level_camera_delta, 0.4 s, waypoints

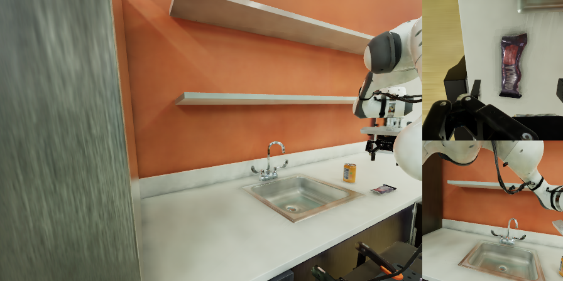R 818 252 788, 1 100 0, -37 0 93, 84. Camera 407, -1 14 99, 100 4 0

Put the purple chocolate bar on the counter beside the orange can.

done
